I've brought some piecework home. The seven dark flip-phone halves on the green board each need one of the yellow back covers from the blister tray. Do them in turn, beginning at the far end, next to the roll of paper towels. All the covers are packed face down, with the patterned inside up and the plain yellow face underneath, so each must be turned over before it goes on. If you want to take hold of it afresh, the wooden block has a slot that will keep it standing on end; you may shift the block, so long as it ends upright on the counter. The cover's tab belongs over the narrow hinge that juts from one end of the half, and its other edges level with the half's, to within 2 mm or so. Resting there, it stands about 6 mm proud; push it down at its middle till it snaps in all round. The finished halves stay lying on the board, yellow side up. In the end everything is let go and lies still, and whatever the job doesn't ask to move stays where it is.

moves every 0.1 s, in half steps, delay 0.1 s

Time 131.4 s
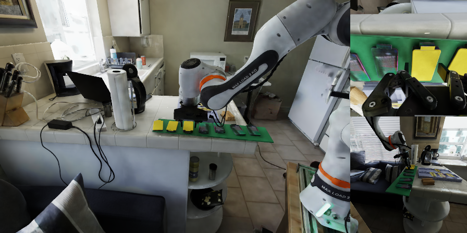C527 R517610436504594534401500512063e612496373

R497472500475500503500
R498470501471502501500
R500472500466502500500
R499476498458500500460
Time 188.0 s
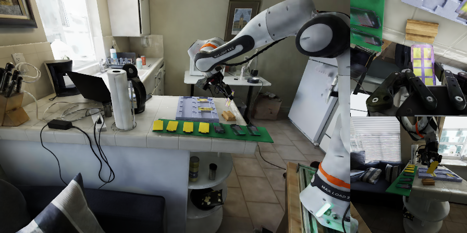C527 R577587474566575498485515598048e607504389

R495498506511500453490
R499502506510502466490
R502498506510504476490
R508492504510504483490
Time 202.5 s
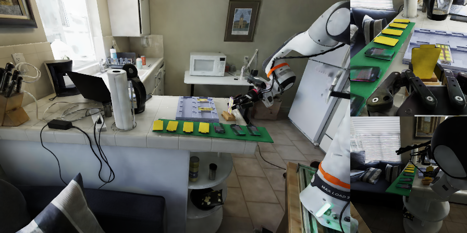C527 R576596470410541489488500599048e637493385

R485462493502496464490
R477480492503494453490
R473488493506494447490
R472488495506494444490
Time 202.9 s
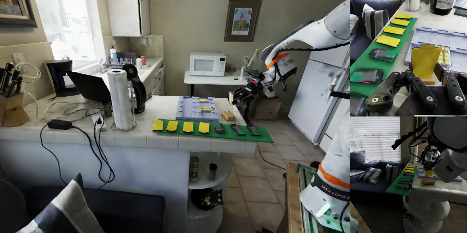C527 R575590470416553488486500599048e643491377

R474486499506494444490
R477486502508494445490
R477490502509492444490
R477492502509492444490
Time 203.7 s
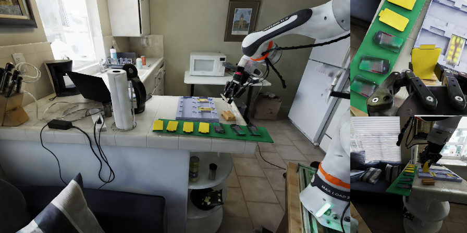C527 R568588464461591489473500596048e644489370

R476514490516484447490
R476520488514482448490
R478524486515478450490
R479528485517474451490
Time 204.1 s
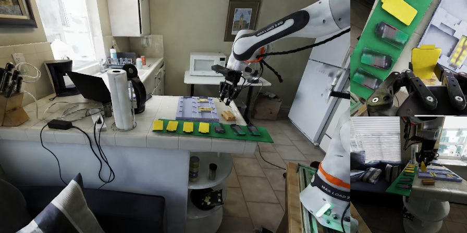C527 R564589460484599496463498593048e641489370

R482528486516470454490
R484528484518468457490
R488526484519466462490
R490524483519462464490
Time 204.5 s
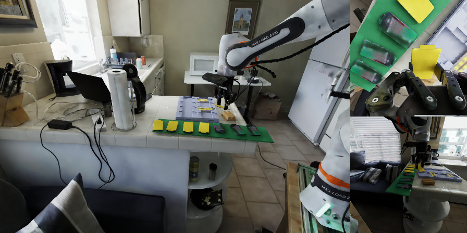C527 R561593456505600505447498585048e637490370

R496524478518460470490
R500524476517458473490
R504524475516454478490
R505522477517450483490
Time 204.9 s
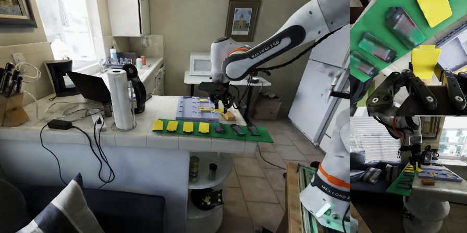C527 R560597452517597517430500572048e635490369

R508518477515446487490
R512516476515444489490
R515514479513444491490
R516512481511448492490
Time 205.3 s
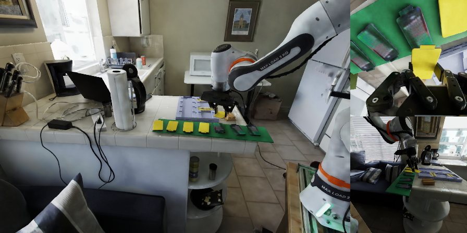C527 R560600448517594529414500552048e637489367

R514508485508458494490
R512506486506460495490
R512506489508458497490
R511504492508462497490
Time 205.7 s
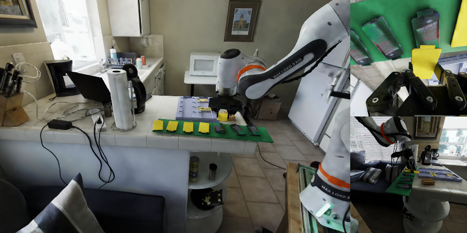C527 R561602446512592536405500532048e642489364

R513506493508464497490
R514504495505464496490
R513502501503474498490
R512500506503484498490
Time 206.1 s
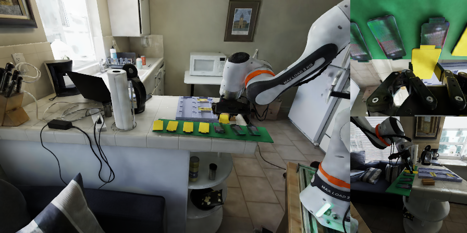C527 R562603443506591540401500516048e646489361

R510500510503490498490
R507500513502494499490
R505500514
R505500514
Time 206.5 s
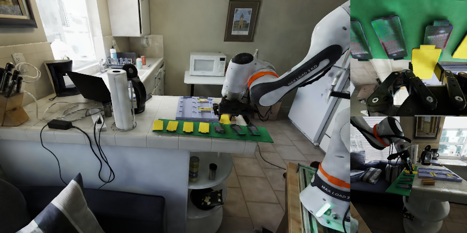C527 R562603443504591541401499512048e648489360

R504500512
R503500508
hold
hold
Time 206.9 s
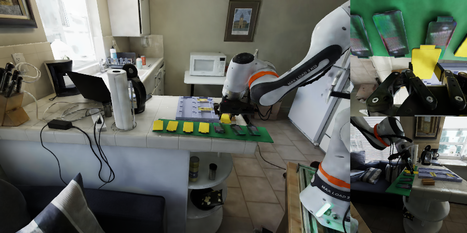C527 R563603444504591542401500510048e648489361

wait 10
R485502489
R474504477
R462508468
R457510464
R459512468497504500490
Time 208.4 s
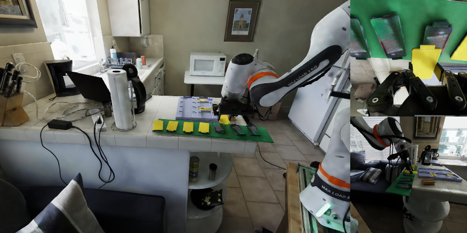C527 R561603442503591542400500508048e648489361

R468516476497506500490
R476518483497508500490
R481518487496508501490
R482518488497508502490
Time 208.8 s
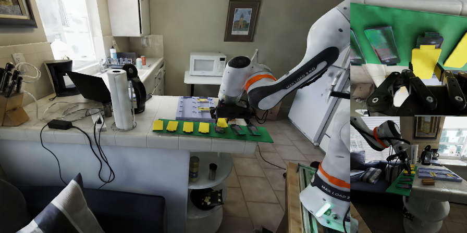C527 R557606439504591542400501507048e645489362

R483518490497508502490
R486520491497508502490
R487518492498506501490
R488512494498506501490
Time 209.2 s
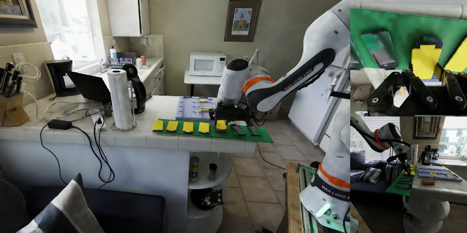C527 R557608438504591541400501508048e643489363

R488506494498506501490
R489502495500506503490
R489500495500506503490
R489500495500506503490
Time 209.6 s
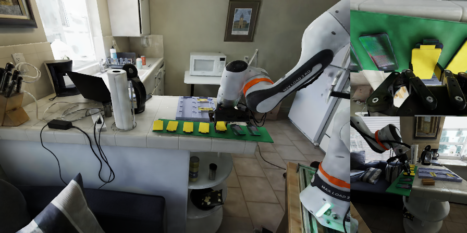C527 R556609438504591540400501508048e642489363

R492500496
R493502497
hold
hold
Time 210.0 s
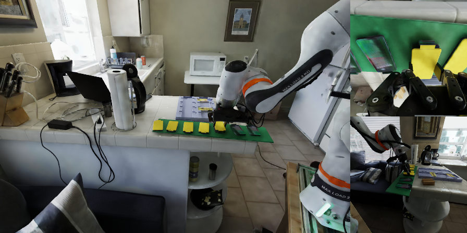C527 R555609437504591540400500510048e641489363

hold
hold
R504498502
R504498502
R504498502
R503498500
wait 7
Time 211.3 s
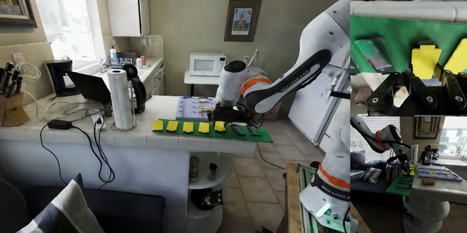C527 R555610437504592540401500511048e641489364

hold
R503498500502500499515
R503498500500500500515
R502498499500500500515
R500498500500500500508
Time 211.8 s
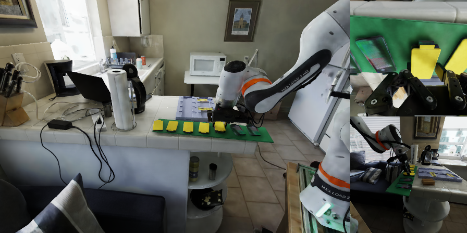C527 R555610437504592540401500511059e641489364

hold
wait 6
R500494500497500500500
R502488499493500500500
R500486500491498501500
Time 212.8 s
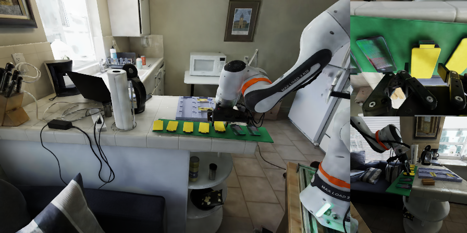C527 R555609437504592539401500511063e641489363

R500482500481498501500
R500482500472498503500
R500484503472498503500
R496484505468498503500
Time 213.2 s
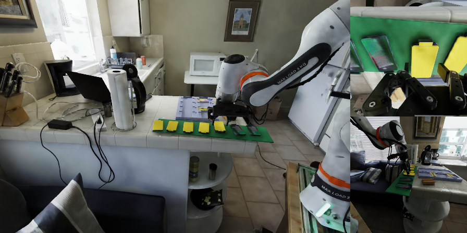C527 R555607436504595532401500511063e642489363

R494486502462498502500
R494492502456498504460
R490498507455498503460
R490508510470498502460
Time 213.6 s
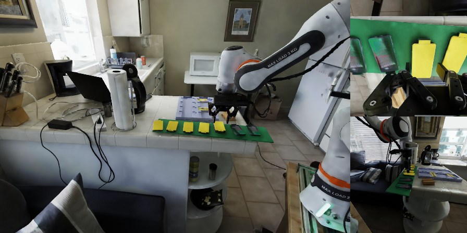C527 R556604435501599510401500511054e643489365

R489514513483498500460
R491520511493500497461
R493524507498500497471
R494524509498500497480
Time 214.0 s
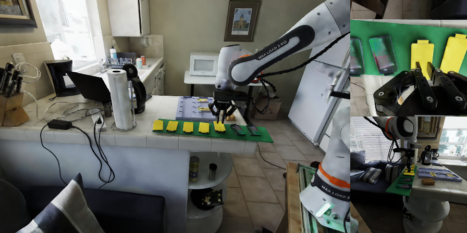C527 R555604436500600500401500510015e640489367

R495526511499500498490
R497522512
R495522513
R493524515
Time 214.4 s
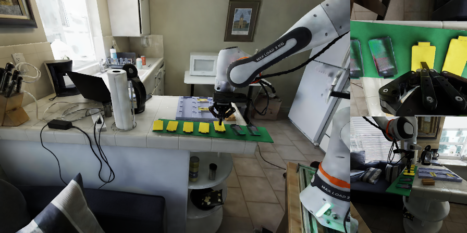C527 R555606435501600499400501510000e639489368

R493522515
R495526513
R497528512502502499500
R498528511
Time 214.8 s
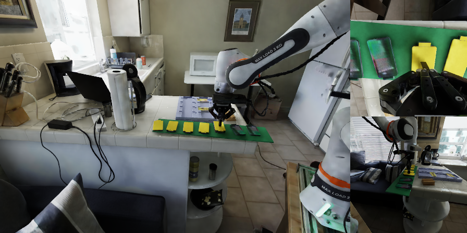C527 R555608435501600498401502510000e638489368

R500530510
R503532508502502499500
R503532508
R505534506500502497500
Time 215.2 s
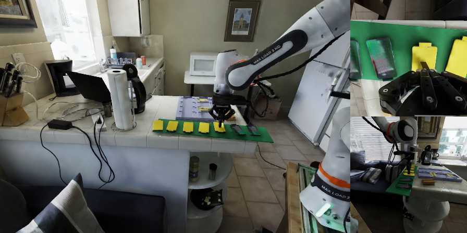C527 R556609435502600498401502510000e637489369

R506536505
R508540504
R510544503499502496500
R511550502
R513552501
R514558499498502494500
R500500500500500500500
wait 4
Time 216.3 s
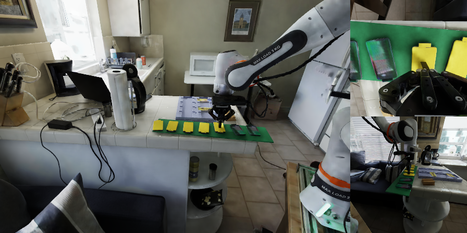C527 R555609435502600498400503509000e636490369

R502502503
R502502503
R502502503
hold
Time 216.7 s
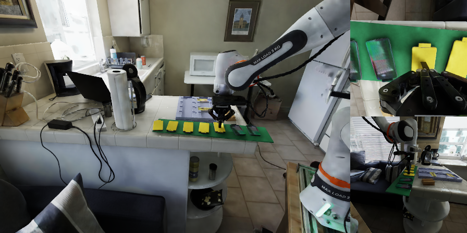C527 R555609435502600498400502510000e637490369

hold
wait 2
R501486502500498500500
R501472502499494498500
R500454503494482499540
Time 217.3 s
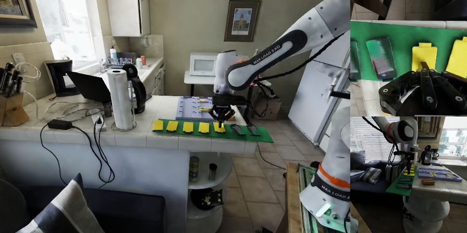C527 R556609435502600498401503510000e637490369

R499440506491470501540
R493442525488460504540
R488448541485454503540
R483464559484450502540
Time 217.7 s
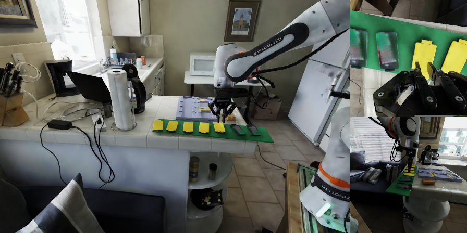C527 R556602436503600494400503495027e638489369

R479480570483448497532
R474496577484446494523
R472506584484446494514
R470510588484448492505
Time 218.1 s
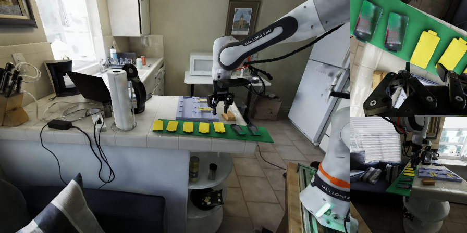C527 R556597445506599487405501469062e632491373

R472512591484448492500
R472512591486448491500
R472512591486448491500
R473512593486448491500
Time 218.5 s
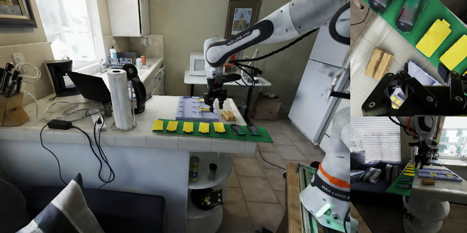C527 R554597454513598483415502447064e621494379

R473512593485448489500
R472514594486448488500
R472514594486448488500
R473516596489446485500
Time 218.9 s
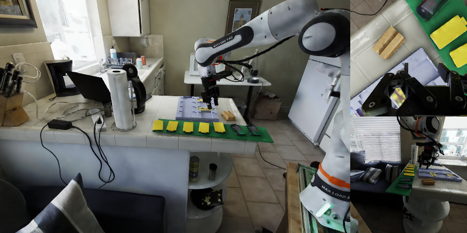C527 R552597466524595480435501424064e608502388

R477516598491446484500
R478518600493446483500
R478518597494450485500
R483516579496462488500
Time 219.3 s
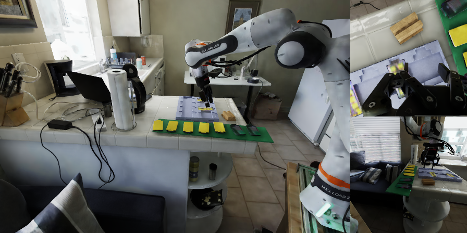C527 R550598476534592483455500411064e599511395

R486520569497468490500
R488520563499470491500
R489520557499472491500
R492518550498476494500
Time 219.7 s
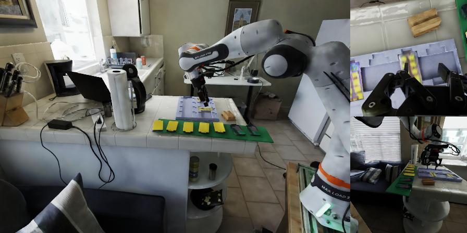C527 R548600485543590488474500404064e593520400

R493516542499482496500
R497518534499486496500
R497520527499486496500
R499524523500486497500
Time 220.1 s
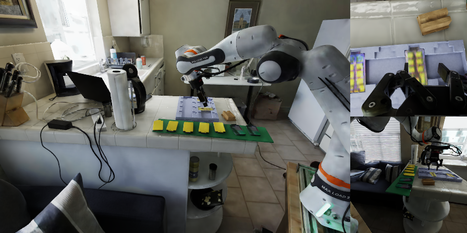C527 R547602488546588491482500402064e591524402

R500526520500484497500
R500524520500486497500
R497520520502490499500
R497518520503494500500
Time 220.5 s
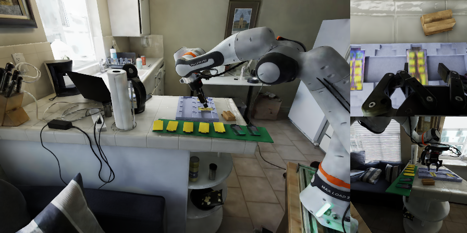C527 R548604488549587493488499401064e590525402

R497514520504496502500
R497512520504496502500
R495512521504496502500
R496512515
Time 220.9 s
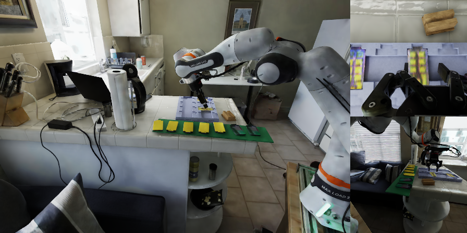C527 R548604489549587494489499401064e590525403

R498510511
R500506507
hold
hold
